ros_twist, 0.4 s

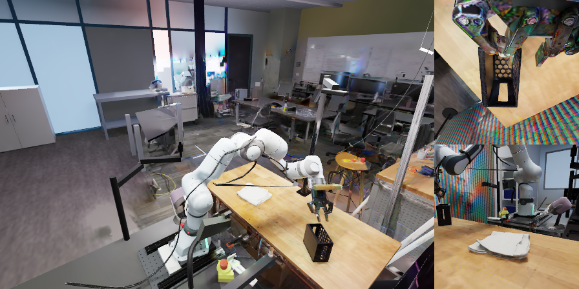R 566 -357 168, -35 -57 -75, 85 -52 0, 40. Camera -402 -784 1000, 51 76 -40, 83 -56 0

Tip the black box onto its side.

twist: {linear: {x: -0.037, y: -0.044, z: -0.072}, angular: {x: 0.00, y: 0.00, z: -0.02}}
gripper: {position: 0.040}
